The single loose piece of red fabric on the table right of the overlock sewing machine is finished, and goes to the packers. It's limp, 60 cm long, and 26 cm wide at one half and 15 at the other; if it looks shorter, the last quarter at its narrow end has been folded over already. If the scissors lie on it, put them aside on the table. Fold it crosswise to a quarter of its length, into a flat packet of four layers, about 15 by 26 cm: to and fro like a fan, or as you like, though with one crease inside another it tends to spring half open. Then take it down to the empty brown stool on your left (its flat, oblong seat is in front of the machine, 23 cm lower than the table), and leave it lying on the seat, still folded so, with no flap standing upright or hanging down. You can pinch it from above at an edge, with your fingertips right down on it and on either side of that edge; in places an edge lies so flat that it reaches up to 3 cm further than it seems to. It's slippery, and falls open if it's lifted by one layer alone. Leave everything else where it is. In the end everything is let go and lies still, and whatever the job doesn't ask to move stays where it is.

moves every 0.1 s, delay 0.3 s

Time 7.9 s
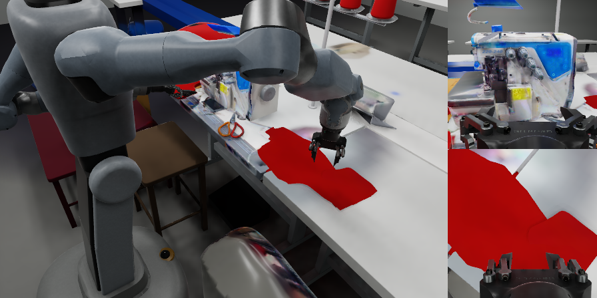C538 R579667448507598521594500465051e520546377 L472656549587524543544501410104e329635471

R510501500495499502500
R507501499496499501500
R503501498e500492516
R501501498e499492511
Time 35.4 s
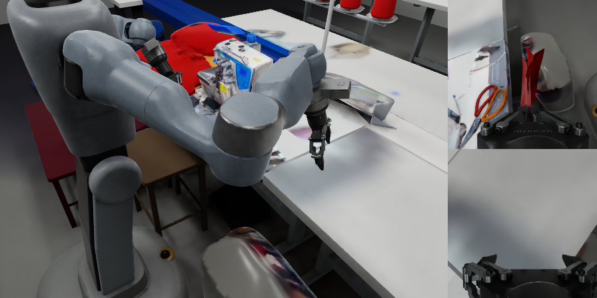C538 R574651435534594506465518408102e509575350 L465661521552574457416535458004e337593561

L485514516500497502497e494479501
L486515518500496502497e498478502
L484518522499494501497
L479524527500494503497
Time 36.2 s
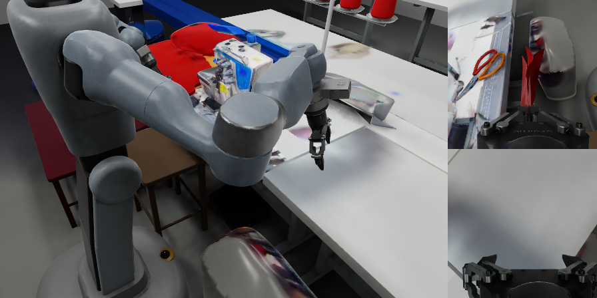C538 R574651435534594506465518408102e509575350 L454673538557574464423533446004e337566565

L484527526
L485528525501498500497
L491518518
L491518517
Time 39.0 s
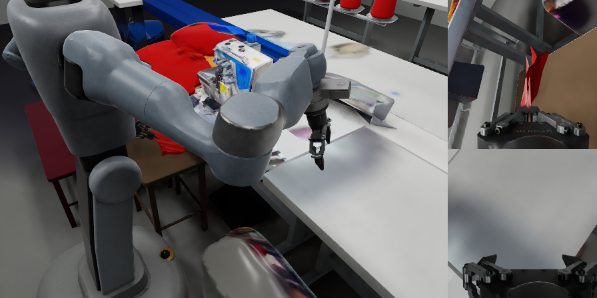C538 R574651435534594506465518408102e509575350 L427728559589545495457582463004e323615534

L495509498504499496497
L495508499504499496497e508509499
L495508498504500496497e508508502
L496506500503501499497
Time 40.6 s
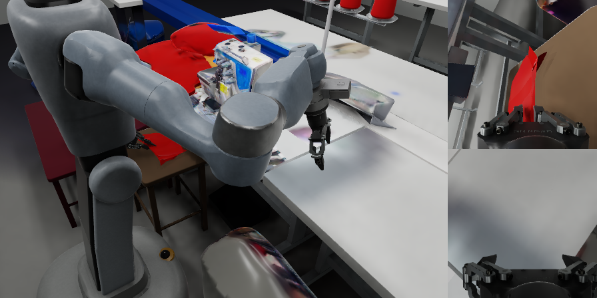C538 R574651435534594506465518408102e509575350 L421738556590544497458583464021e326620533

L483501482493501507500
L478492478494500505505
L476484477496500505500
L484467483498501502516
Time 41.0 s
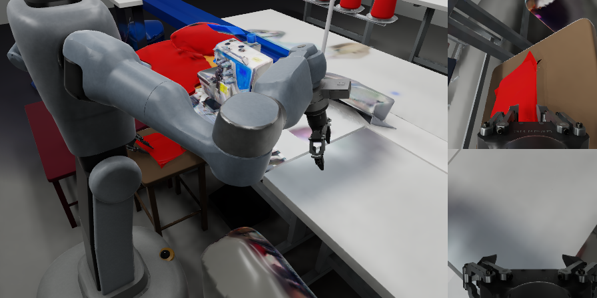C538 R574651435534594506465518408102e509575350 L416740552583555491448572455029e324613537

L492453485499501500514
L494447489499501499523
L495447486499501499516
L497470489499501500510
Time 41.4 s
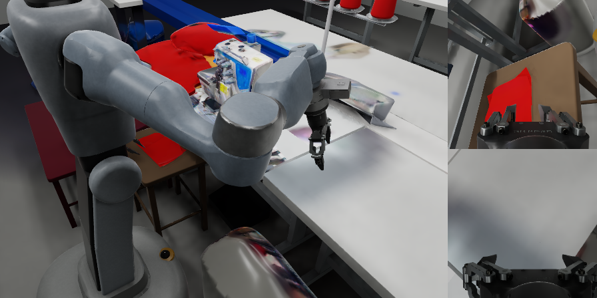C538 R574651435534594506465518408102e509575350 L408729547581558491445569453044e320599543

L500490490
L500499496
hold
hold
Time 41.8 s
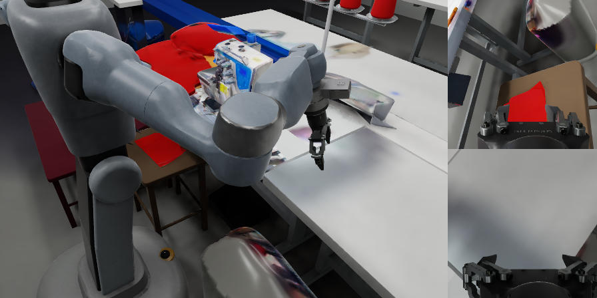C538 R574651435534594506465518408102e509575350 L407716544581558489445569453059e322584551

hold
hold
hold
hold
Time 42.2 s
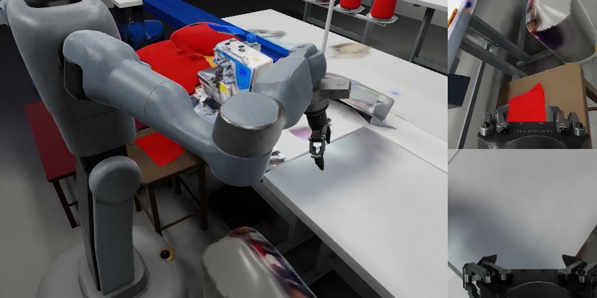C538 R574651435534594506465518408103e509575350 L407715543581558489445569453059e322583551

hold
hold
hold
hold
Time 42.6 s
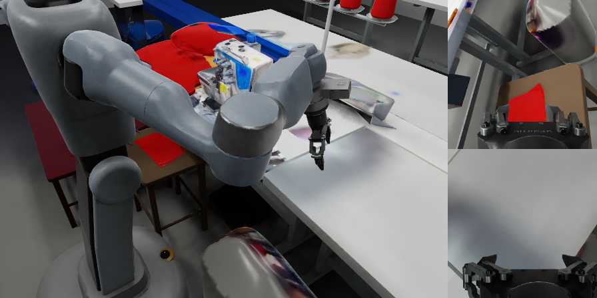C538 R574651435534594506465518408103e509575350 L407715543581558489445569453059e322583551

hold
hold
hold
hold
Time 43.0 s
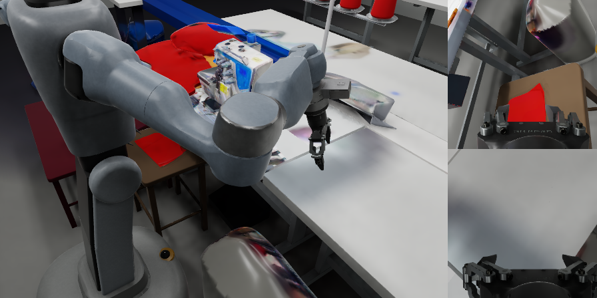C538 R574651435534594506465518408103e509575350 L407715543581558489445569453059e322583551

done
